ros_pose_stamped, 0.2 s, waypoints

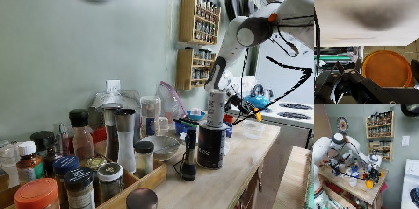R 327 -323 58, -85 -4 -52, 3 -100 3, 79. Camera 110 721 313, 68 -70 -22, -72 -70 2
pose: {position: {x: 0.3274, y: -0.3232, z: 0.0580}, orientation: {x: 0.873, y: 0.005, z: -0.487, w: 0.022}}
gripper: {position: 0.0786}

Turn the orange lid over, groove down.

pose: {position: {x: 0.3284, y: -0.3183, z: 0.0402}, orientation: {x: 0.875, y: 0.002, z: -0.485, w: 0.000}}
gripper: {position: 0.0552}
